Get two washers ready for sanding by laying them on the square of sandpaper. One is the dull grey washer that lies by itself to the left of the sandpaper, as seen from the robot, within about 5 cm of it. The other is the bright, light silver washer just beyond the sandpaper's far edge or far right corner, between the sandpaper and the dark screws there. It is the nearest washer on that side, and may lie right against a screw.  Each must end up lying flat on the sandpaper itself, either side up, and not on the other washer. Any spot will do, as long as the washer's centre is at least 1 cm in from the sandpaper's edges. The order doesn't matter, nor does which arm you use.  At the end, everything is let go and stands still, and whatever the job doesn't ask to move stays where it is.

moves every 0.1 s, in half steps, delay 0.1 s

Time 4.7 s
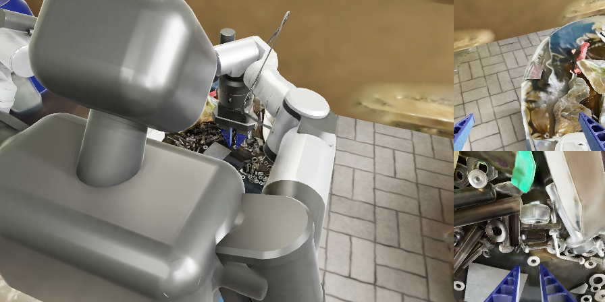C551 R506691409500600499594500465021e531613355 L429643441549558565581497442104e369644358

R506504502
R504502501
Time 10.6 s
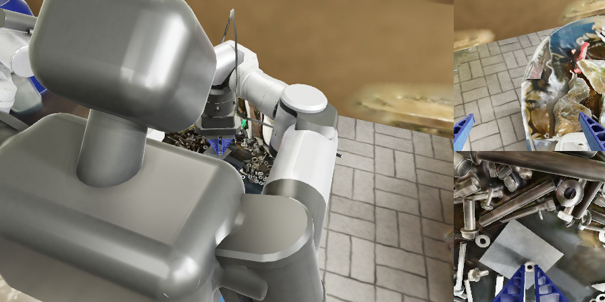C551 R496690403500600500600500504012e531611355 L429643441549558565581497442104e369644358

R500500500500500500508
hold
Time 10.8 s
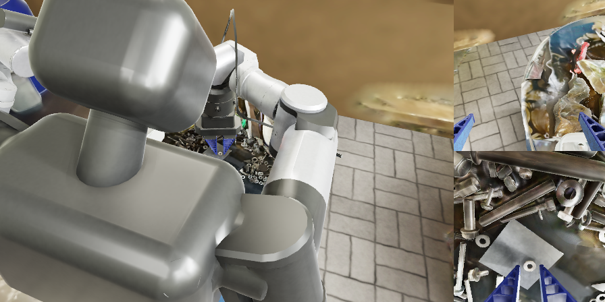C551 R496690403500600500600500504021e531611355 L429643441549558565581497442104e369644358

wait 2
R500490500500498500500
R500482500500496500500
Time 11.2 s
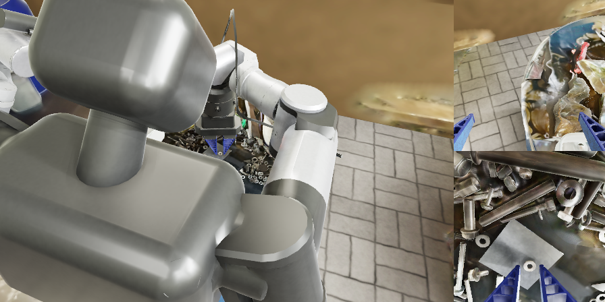C551 R496690403500600500600500504021e531611355 L429643441549558565581497442104e369644358

R497466503500478500500
R492456506500460500500
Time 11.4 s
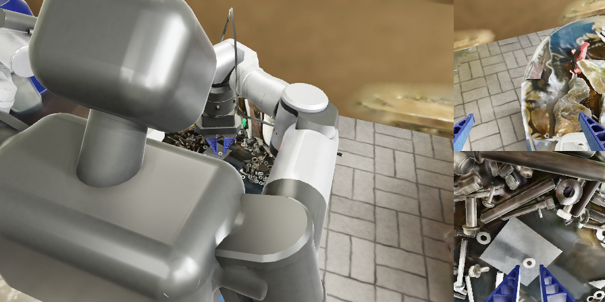C551 R496688403500600499599500511021e531610356 L429643441549558565581497442104e369644358

R474464517502444501500
R459478523500434500500
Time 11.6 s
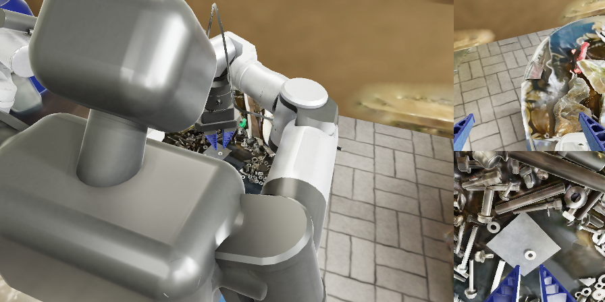C551 R494684405500600500595500531021e528608357 L429643441549558565581497442104e369644358

R457494522500434500500
R464502522501436498500
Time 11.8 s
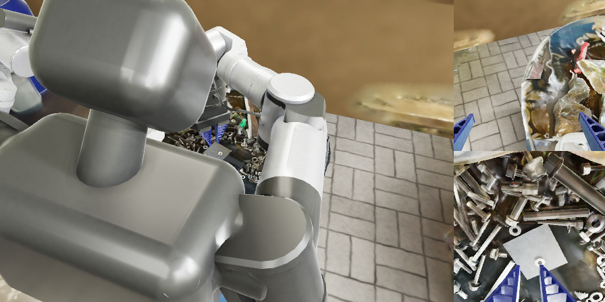C551 R489683407500600500584500555021e522607358 L429643441549558565581497442104e369644358

R474510517501450498500
R481510513500464500500
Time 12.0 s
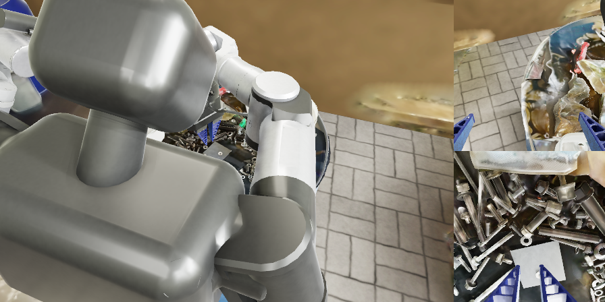C551 R486684408500600500571500571021e518607358 L429643441549558565581497442104e369644358

R496506507500482500500
R497500503
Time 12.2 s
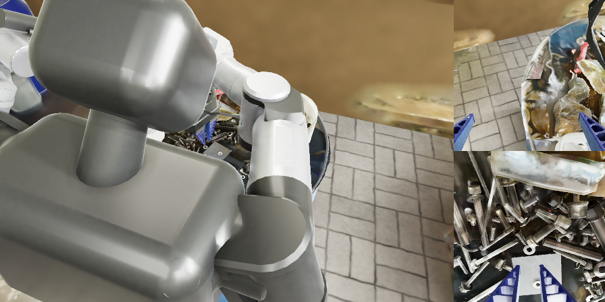C551 R485685409500600500565500576021e516607358 L429643441549558565581497442104e369644358

hold
hold
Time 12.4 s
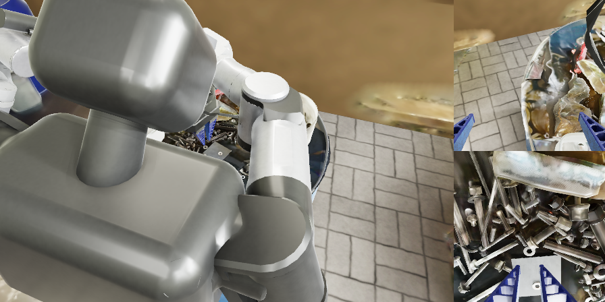C551 R485685409500600500565500576021e515607358 L429643441549558565581497442104e369644358

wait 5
R500510500
R500518500
R499522497
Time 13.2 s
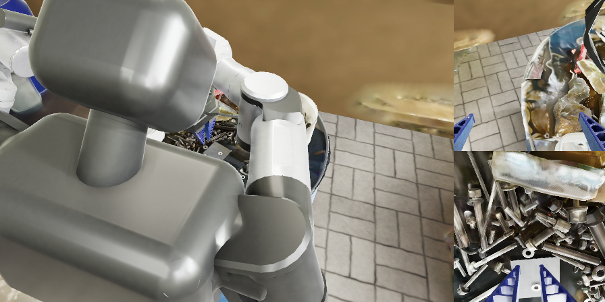C551 R485686410500600500565500576021e515607358 L429643441549558565581497442104e369644358

R501514498
R501512496
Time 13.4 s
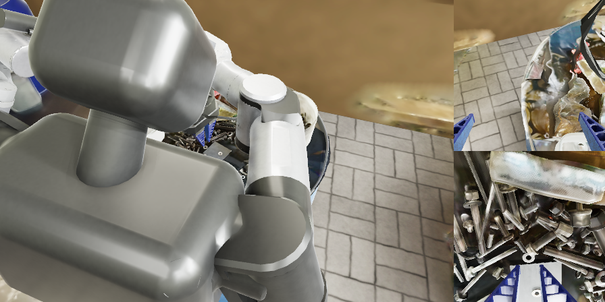C551 R485688410500600500565500576021e514608358 L429643441549558565581497442104e369644358

R501514498
R501518498
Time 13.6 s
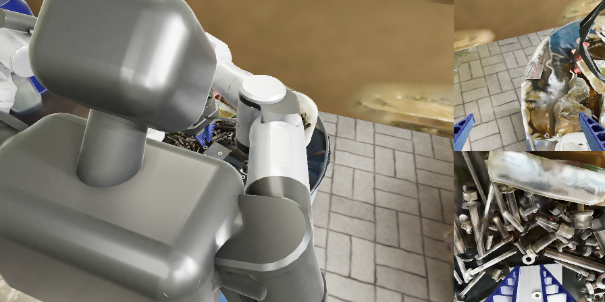C551 R485689410500600500565500576021e514609358 L429643441549558565581497442104e369644358

R501518498
R501514496
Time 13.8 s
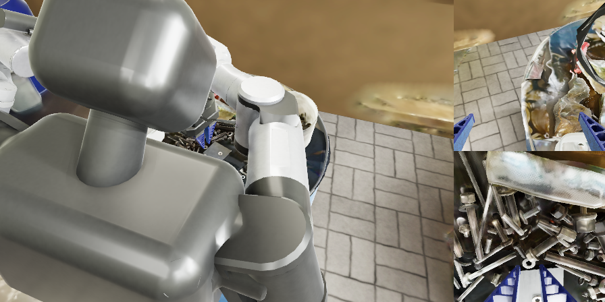C551 R485690410500600500565500576021e514609358 L429643441549558565581497442104e369644358

R501508496
R501504498
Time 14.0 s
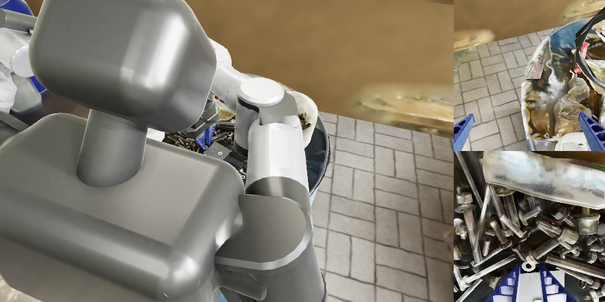C551 R485691410500600500565500576021e514610358 L429643441549558565581497442104e369644358

hold
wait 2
R501502498500500500480
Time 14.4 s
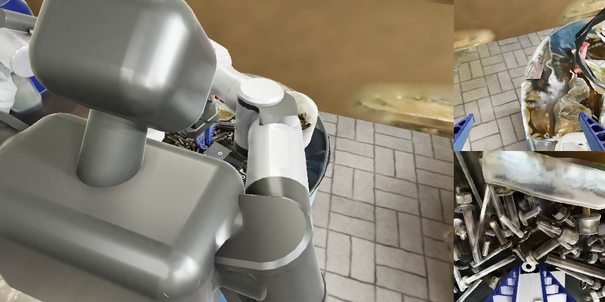C551 R485691410500600500565500576021e514610358 L429643441549558565581497442104e369644358

R501502498500500500480
R500500500500500500490
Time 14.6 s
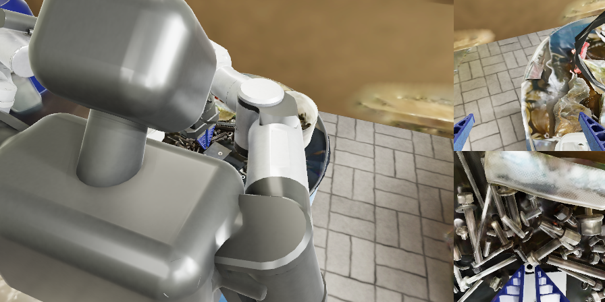C551 R485691409500600500565500576012e514610358 L429643441549558565581497442104e369644358

R502500501500500500490
R502500501500500500490
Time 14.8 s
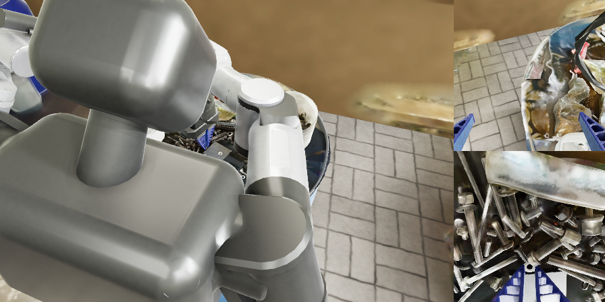C551 R485691409500600500565500576012e514610358 L429643441549558565581497442104e369644358

R500492500
R500482500
R500470500
R497462501
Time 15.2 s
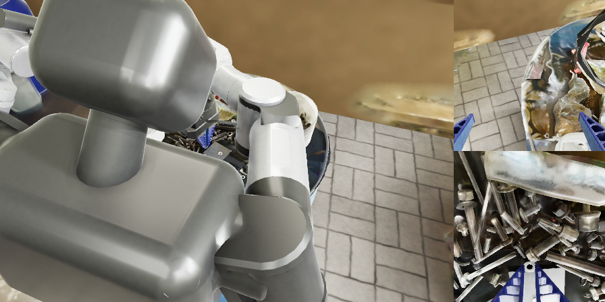C551 R485689409500600500565500576012e515609358 L429643441549558565581497442104e369644358

R497476501
R497490501
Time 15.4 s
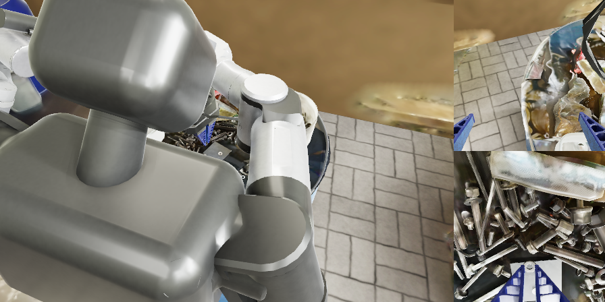C551 R485686410500600500565500576012e515608358 L429643441549558565581497442104e369644358

R498496499
R498496499
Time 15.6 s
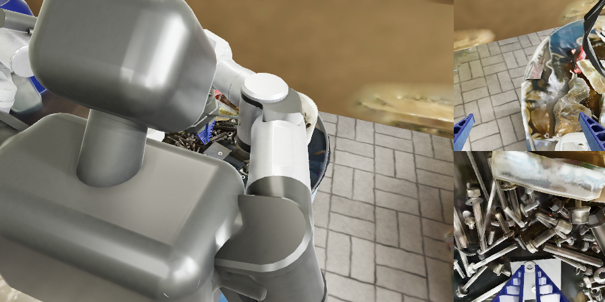C551 R485686409500600500565500576012e515607358 L429643441549558565581497442104e369644358

hold
hold
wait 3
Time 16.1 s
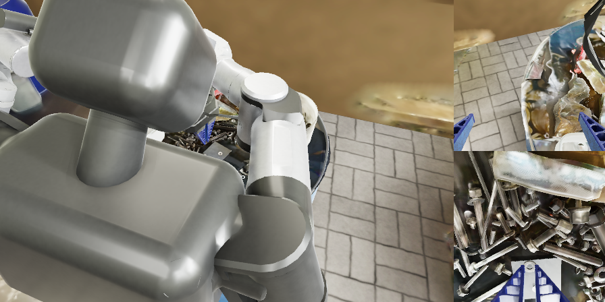C551 R485686409500600500565500576012e516607358 L429643441549558565581497442104e369644358

hold
R510498495
R521498492
R525508489
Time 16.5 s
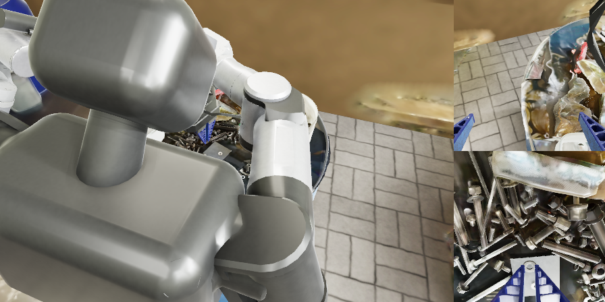C551 R487685409500600501565499576012e518607358 L429643441549558565581497442104e369644358

R520516490
R518516491
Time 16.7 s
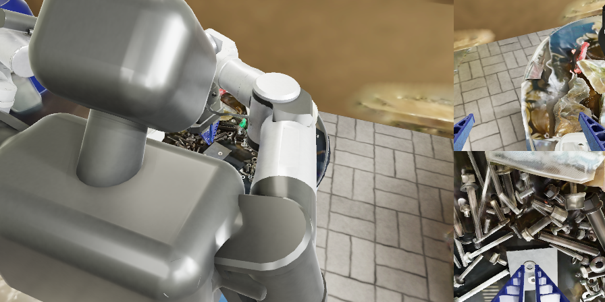C551 R489686408500600500565500576012e521608358 L429643441549558565581497442104e369644358

R514514494
R508510496
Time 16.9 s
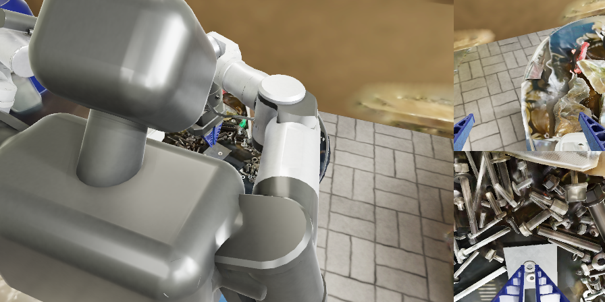C551 R490687407500600500565500576012e523608357 L429643441549558565581497442104e369644358

R505512497e504494499
R503516499e502496501
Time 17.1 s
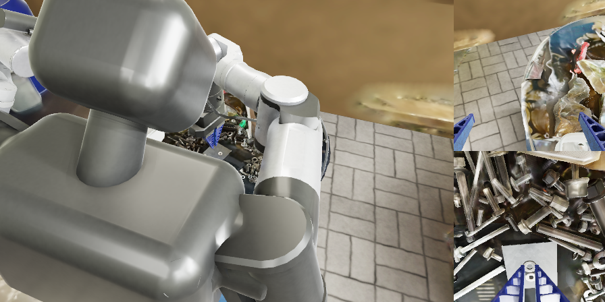C551 R490688406500600500565501576012e524608357 L429643441549558565581497442104e369644358

R506516502
R504514501
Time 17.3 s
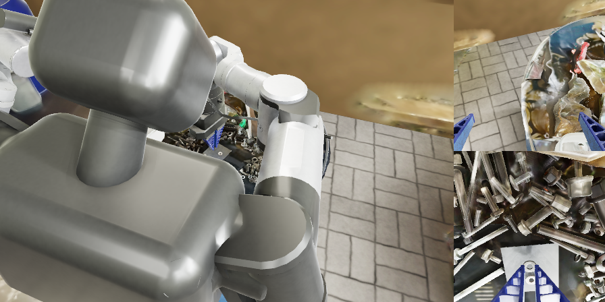C551 R491689407500600500565500576012e524608357 L429643441549558565581497442104e369644358

R502510501
R500506500
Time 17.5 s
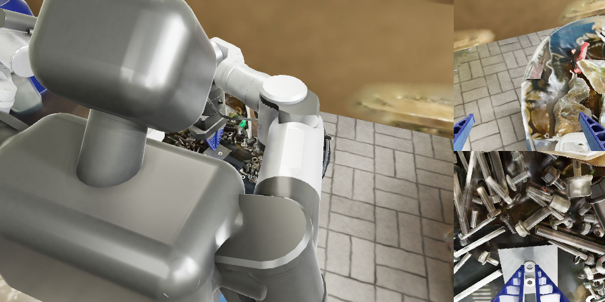C551 R492690407500600500565500576012e524608357 L429643441549558565581497442104e369644358

R498504499
R498504499
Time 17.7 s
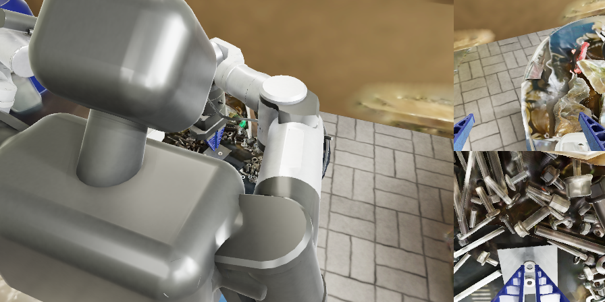C551 R492690407500600500565500576012e524608357 L429643441549558565581497442104e369644358

R500504500
R500504500
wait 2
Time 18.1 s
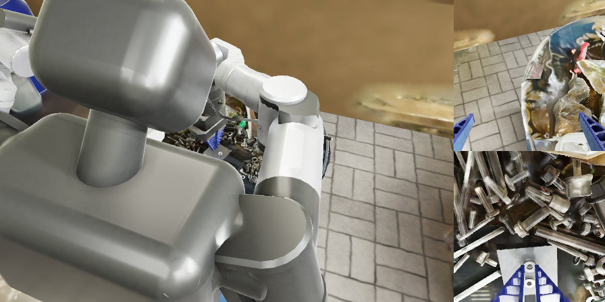C551 R492691407500600500565500576012e524608357 L429643441549558565581497442104e369644358

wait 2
R500500500500500500514
R500500500500500500509
R500500500500500500507
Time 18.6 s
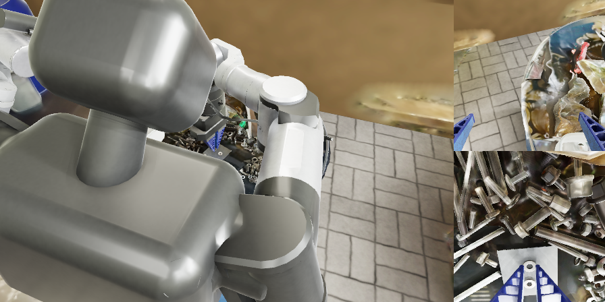C551 R492691407500600500565500576021e524609357 L429643441549558565581497442104e369644358

hold
hold
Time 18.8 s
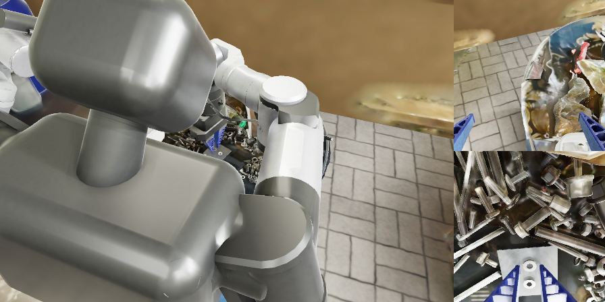C551 R492691407500600500565500576021e524608357 L429643441549558565581497442104e369644358

hold
R501478498
R501458498
R510430495
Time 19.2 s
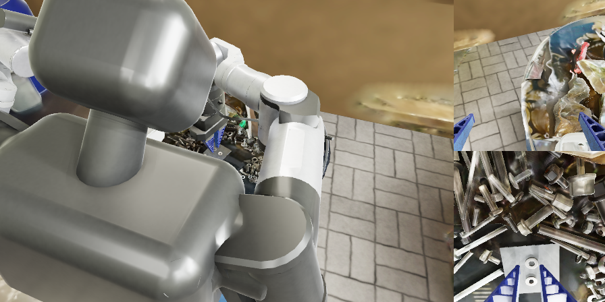C551 R491687406500600500565500576021e525607357 L429643441549558565581497442104e369644358

R518416489
R521426486
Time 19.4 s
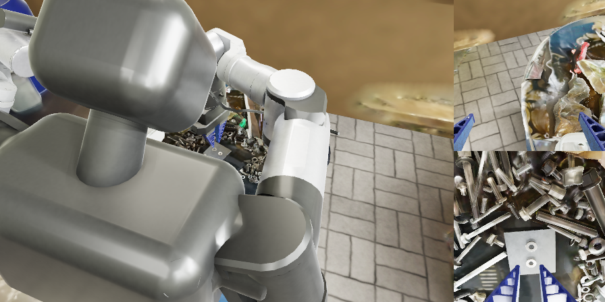C551 R493679405500600500565500576021e528603357 L429643441549558565581497442104e369644358

R519442485
R512470489
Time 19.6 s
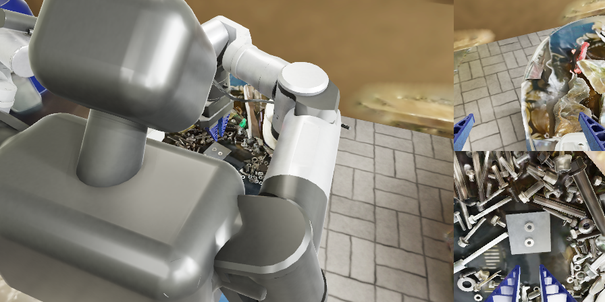C551 R495674403500600500565500576021e531600356 L429643441549558565581497442104e369644358

R505486497
hold
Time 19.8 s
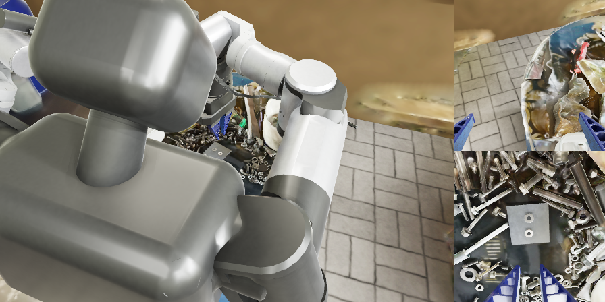C551 R496672403500600500565500576021e533599356 L429643441549558565581497442104e369644358

hold
hold
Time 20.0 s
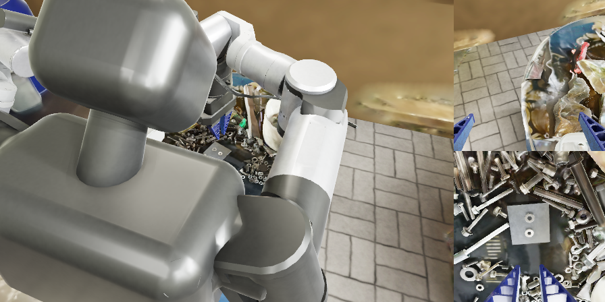C551 R496672403500600500565500576021e533599356 L429643441549558565581497442104e369644358

hold
hold
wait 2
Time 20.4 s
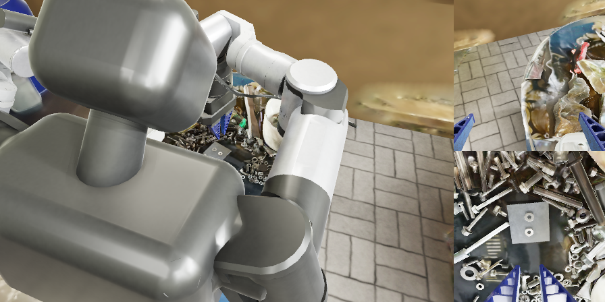C551 R496672403500600500565500576021e533599356 L429643441549558565581497442104e369644358

hold
hold
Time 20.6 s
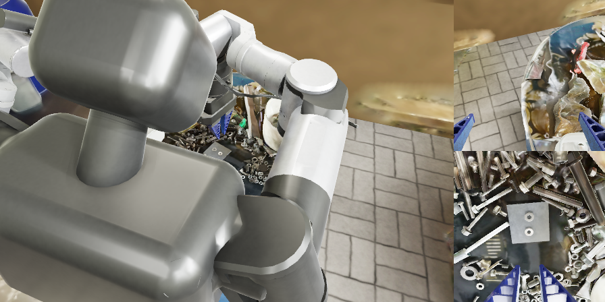C551 R496672403500600500565500576021e533599356 L429643441549558565581497442104e369644358

hold
hold
